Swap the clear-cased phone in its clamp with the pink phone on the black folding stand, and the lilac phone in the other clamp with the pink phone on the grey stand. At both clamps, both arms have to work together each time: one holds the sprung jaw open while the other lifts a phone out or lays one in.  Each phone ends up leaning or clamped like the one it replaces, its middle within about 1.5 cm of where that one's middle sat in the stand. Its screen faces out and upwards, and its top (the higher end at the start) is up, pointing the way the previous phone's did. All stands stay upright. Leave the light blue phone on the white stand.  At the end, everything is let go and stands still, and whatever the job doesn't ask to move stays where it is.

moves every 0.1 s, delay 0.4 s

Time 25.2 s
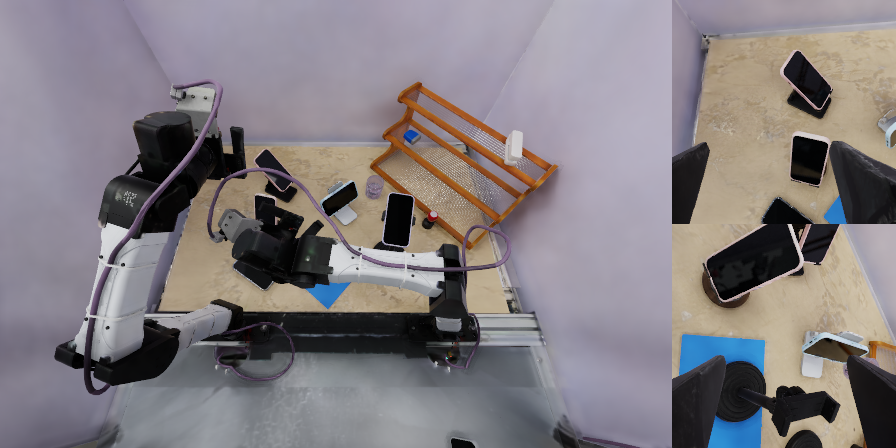C561 R465643328456546577553444564088 L437608355494540592599512501088

R547477487491512508500 L506526528504483497500
R548478487490512508500 L505527533505479496500
R548478487489512508500 L505529535506477495500
R546477488489512509500 L505527534507477495500
R546477489488511509500 L505531532505478496500
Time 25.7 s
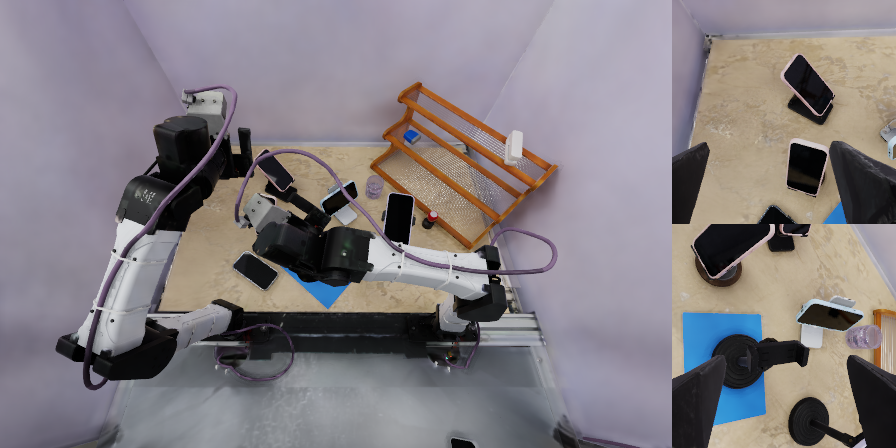C561 R478634324459549577563454563088 L439613359489538592599512507088

R546480490487511509500 L505533530504479497500
R545482491486511508500 L505535527503480498500
R546485494486512508500 L506539526501481499500
R545487495486512507500 L506542524500481500500
R543490494486511506500 L506541523500481501500
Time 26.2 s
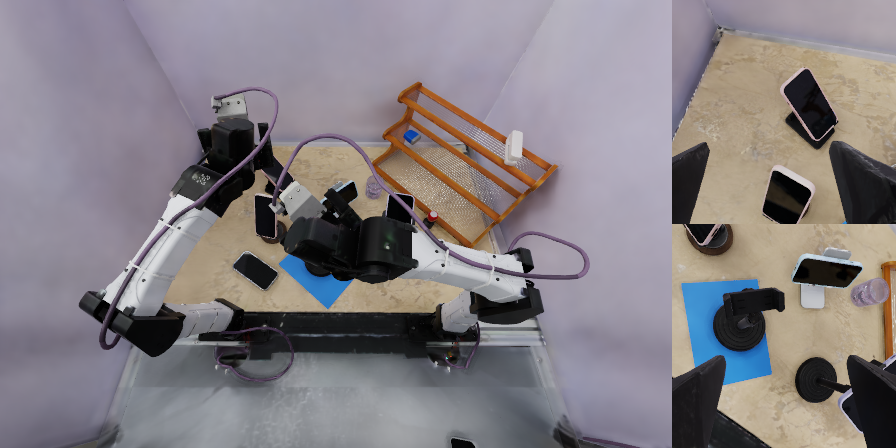C561 R496629319465558574573468560088 L443624373469535588595507530088

R542491496486511507500 L506538523501481500500
R541492497486510507500 L507533525503481499500
R539494497486510507500 L507525525506481498500
R538495499487509506500 L507525523506480498500
R536498500487509506500 L507529521505480499500
